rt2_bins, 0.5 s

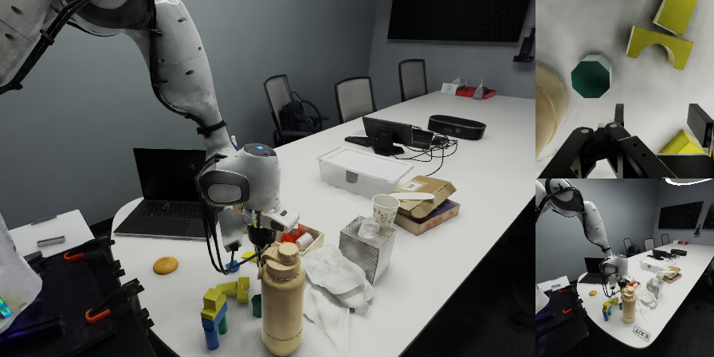R 503 -153 67, 0 0 -100, 44 90 0, 62. Camera 118 -644 648, 57 69 -44, 77 -64 -1

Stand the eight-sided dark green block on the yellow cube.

0 116 133 136 115 122 71 71
